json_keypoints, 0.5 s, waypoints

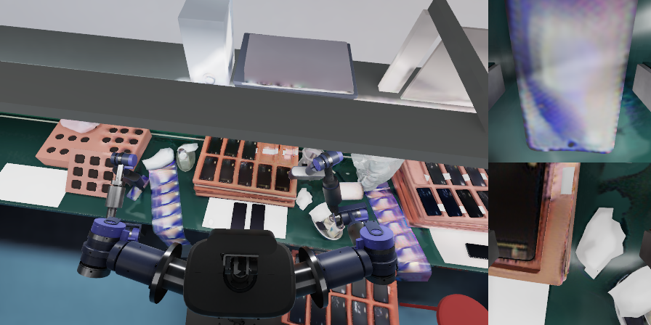R 470 -301 214, 31 0 -95, 0 -100 0, 88. L 489 601 20, 1 0 -100, -39 -92 0, 79. Camera -172 8 1371, 53 -1 -85, 2 -100 3
{"right": {"points": [433.0, -301.1, 328.4, 470.0, -247.3, 214.1, 469.7, -355.5, 214.2]}, "left": {"points": [487.7, 600.5, 140.2, 469.5, 555.2, 20.0, 508.4, 645.9, 20.4]}}

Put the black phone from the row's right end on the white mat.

{"right": {"points": [432.7, -301.1, 328.2, 470.2, -248.1, 214.1, 469.5, -354.8, 214.2]}, "left": {"points": [487.9, 600.1, 139.6, 472.0, 560.5, 19.4, 506.0, 639.7, 19.8]}}
